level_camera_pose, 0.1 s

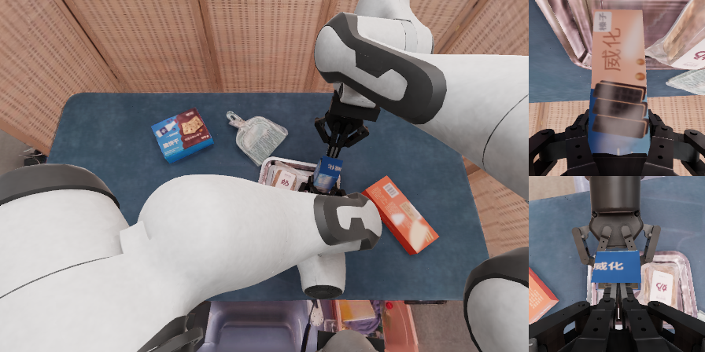R 175 610 298, -10 87 -49, -98 0 21, 1. L 167 722 257, 16 52 84, -98 0 19, 48. Camera 839, 1 93 36, 100 -1 0
R544653324490587451402500521001 L542680314516552584402500519048

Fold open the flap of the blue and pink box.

R544653324490587451402500521000
